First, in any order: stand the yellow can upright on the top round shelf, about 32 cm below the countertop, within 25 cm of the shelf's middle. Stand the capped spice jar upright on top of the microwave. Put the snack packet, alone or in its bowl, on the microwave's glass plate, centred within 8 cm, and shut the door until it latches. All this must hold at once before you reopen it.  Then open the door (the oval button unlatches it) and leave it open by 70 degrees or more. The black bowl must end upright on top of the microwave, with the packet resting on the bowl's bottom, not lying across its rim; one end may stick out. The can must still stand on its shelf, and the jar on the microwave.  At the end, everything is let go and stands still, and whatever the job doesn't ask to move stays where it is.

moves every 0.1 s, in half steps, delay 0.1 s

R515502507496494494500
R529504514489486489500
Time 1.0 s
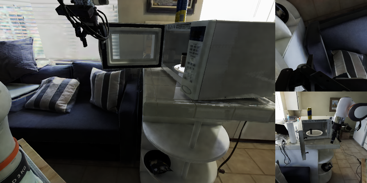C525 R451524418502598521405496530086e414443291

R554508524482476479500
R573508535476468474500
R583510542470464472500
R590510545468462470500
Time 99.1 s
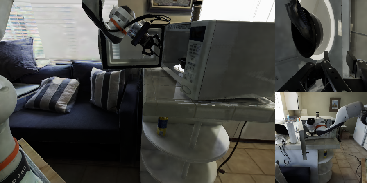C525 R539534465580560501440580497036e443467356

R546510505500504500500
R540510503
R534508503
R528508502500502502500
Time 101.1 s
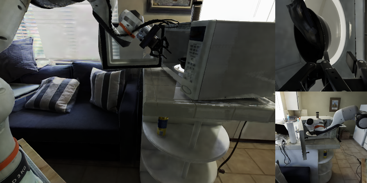C525 R550536465581559499441581499036e448473360

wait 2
R522496500
R544494499
R570504501
R588518501
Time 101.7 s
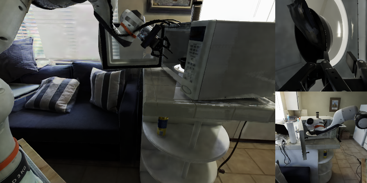C525 R553536465580560499440580499036e449474360

R571520505
R557528508
R545530513
R535526513
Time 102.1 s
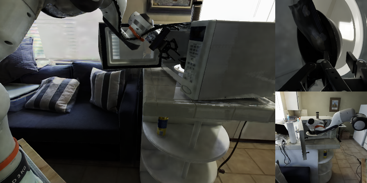C525 R564540464580560499440580500036e455480362

R533522512
R533518508
R531516506
R523510506
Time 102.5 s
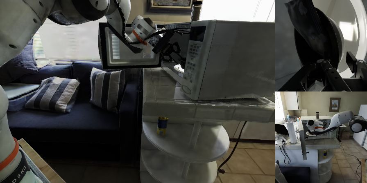C525 R569543464580560499440580499036e457484363

R513506507
R505500508
R500498506
R500498504500502500464
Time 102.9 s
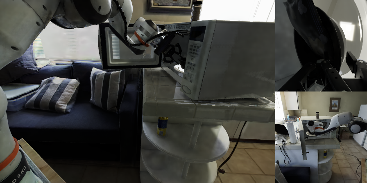C525 R570544465580560499440580500036e458486364

R500498502500502500464
R500500502500502500466
R500500500498502500477
R500500498498502498485
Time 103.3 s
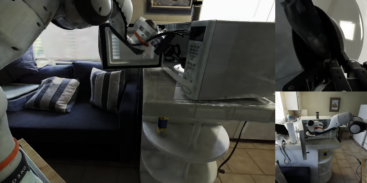C525 R570544465580560499440580500012e459487364

R500500496498502498487
R500500494498502498487
R500500494498502500487
R500500494
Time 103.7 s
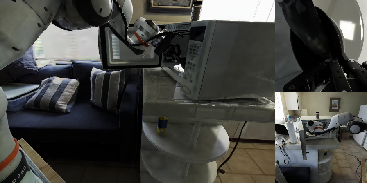C525 R571544465580560499440580500012e459487364

hold
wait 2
R492494499
R486490499
R476482500
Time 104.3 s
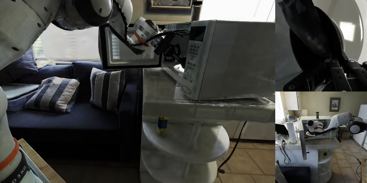C525 R570544465580560498440580500012e458487365

R466474501
R460466499
R456460495
R465466489
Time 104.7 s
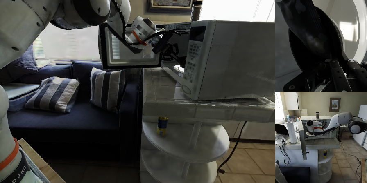C525 R567542467581559498441581499012e457486365

R475476484
R485484483
R489490483
R491492485
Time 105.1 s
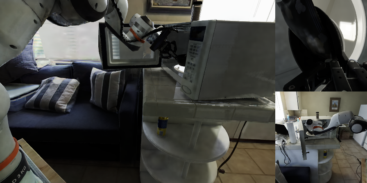C525 R565540467580559498441580499012e455484364

R491490485
R491490487
R491496491
R494502494
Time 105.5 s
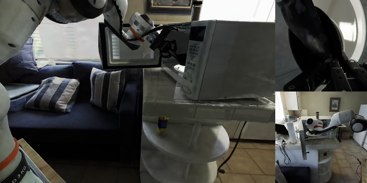C525 R564538465580560498440580500012e455482363

R498506500
R502506504
R505502508
R505500508
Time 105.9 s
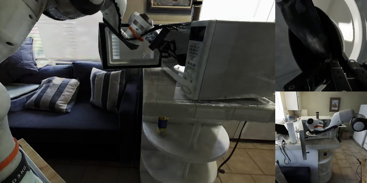C525 R563539464580560498440580500012e454480363

R504498506
R504498506
R504500504
R506500504
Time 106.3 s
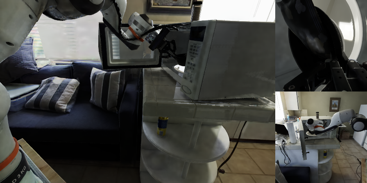C525 R563539465580560498440580500012e454480362

R506500504
R504500504
R504500504
R504500504
R476500498
R449498492
R419498484
R396496474
R385492460
R408492455
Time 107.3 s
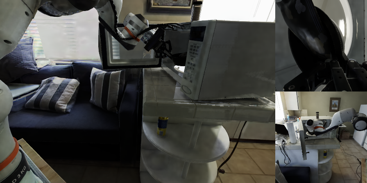C525 R553539467581559500441581500012e450476361

R410492447
R407492441
R397494439496504500490
R414494444496504500490
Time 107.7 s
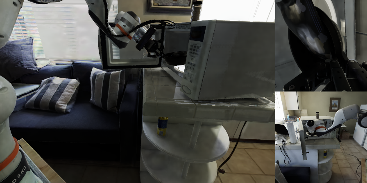C525 R542538464581559501441581500012e444469358

R410492445496504500490
R407492443496504500490
R399492441494506500490
R416492446494504500490
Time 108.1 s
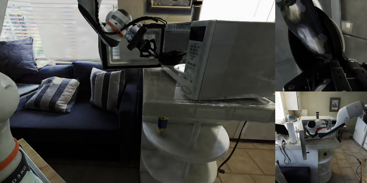C525 R530538461581559501441581500012e439464354

R412488444496504500490
R409484441
R399482437
R417484442
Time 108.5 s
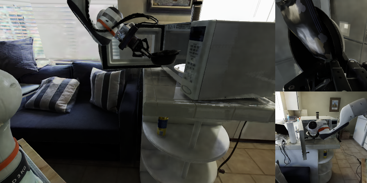C525 R520537459581559501441581501012e435460350

R418460424496500502490
R423436403496498502490
R443406382496494504490
R460384367496492504490
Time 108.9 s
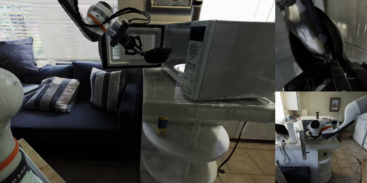C525 R510532454580560502440580500011e431454342

R474410388494492504490
R483410383494492504490
R489412382492490507490
R495404376493488509490
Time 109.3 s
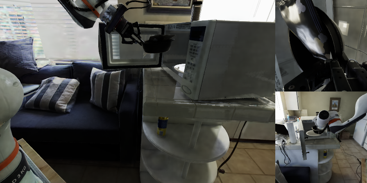C525 R508516441580560506440580499011e429446325

R496392370495486510490
R494390366495486512490
R490390368497484514490
R488394371497484514490
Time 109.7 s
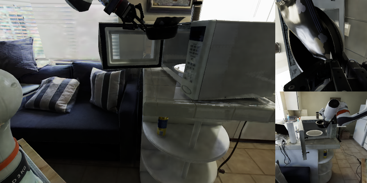C525 R511495425578561510439579495011e426443305

R489398374497484514490
R497402378495484512490
R505406381495486512490
R529434408495488512490
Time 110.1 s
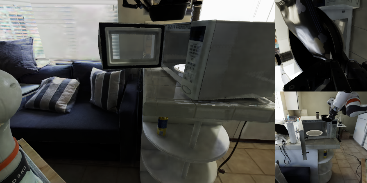C525 R514476410576563516437577492011e424444289

R549460434495490512490
R565480459493492511490
R577498488495494508490
R583506510494494506490
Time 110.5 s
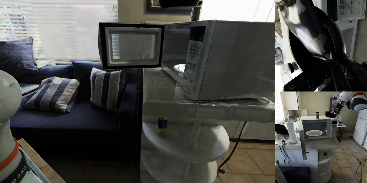C525 R522470401574565517436576490011e424445282

R588514524496494506490
R566514525496496506490
R570512527496496506490
R574510529496496506490
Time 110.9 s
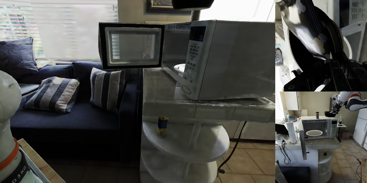C525 R534471401573566517435575489011e427444288

R584508530498496504490
R568508525
R572510525
R576510526498498504490
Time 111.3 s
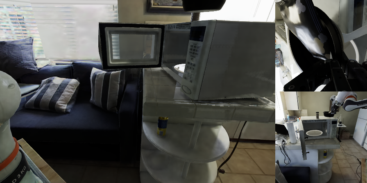C525 R546472403573566517435575488011e430443295

R584508528498496504490
R572506525
R566510525
R556512524
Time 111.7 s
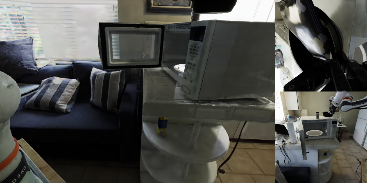C525 R558473405573566517435575488011e434443304

R552514522
R546514521
R539512517
R531510516
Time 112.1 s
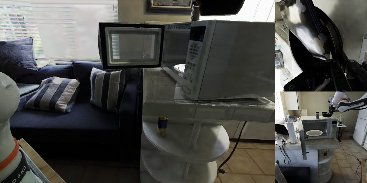C525 R565475407573566517435575488011e436444310

R521512514
R513516513
R507520512
R505522510
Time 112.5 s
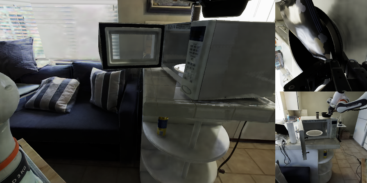C525 R567476408573566517435575487011e437445313

R505522508
R502520506
R498516504500498506490
R496514504500498506490
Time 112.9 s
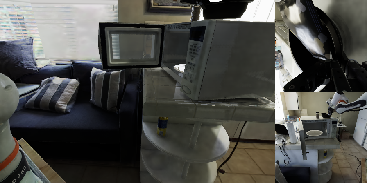C525 R568478408574566516436575487011e437445314

R494510504500498506490
R494510504500498506490
R494510504500498506490
R496508504
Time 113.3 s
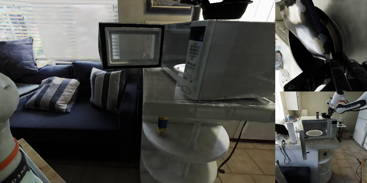C525 R568478408573566517435575487011e438445314

R498506502
hold
hold
hold
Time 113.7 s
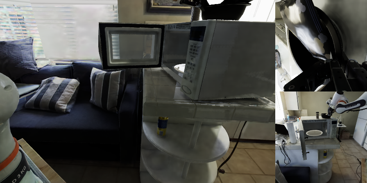C525 R568479409572567517434574487011e438445314

R500500498500500500527
R500500498500500500527
R500500500500500500527
R498500500500500500518
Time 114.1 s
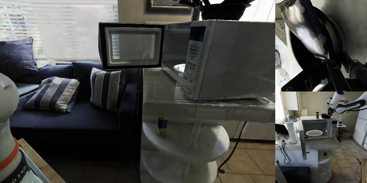C525 R568479409572568517434574486029e438445314

R498500500500500500509
hold
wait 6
R480482495
R461464491
